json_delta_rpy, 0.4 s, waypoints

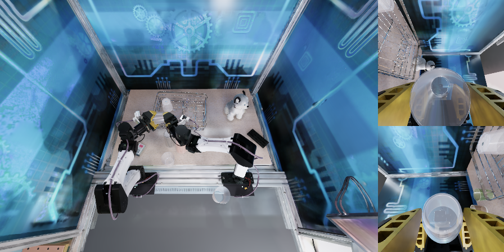R 285 136 277, 81 59 0, -1 1 -100, 61. L 287 189 277, 70 -71 1, 0 1 100, 71. Camera -170 -1 953, 51 0 -86, 0 -100 0

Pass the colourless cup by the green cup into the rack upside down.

{"right": {"position": {"x": 0.0, "y": -0.1, "z": 1.5}, "rotation": {"roll": 0.5, "pitch": -0.2, "yaw": 0.2}, "grip": 0.22}, "left": {"position": {"x": 0.0, "y": 0.0, "z": -0.1}, "rotation": {"roll": 0.1, "pitch": 0.3, "yaw": 0.1}, "grip": 1.00}}
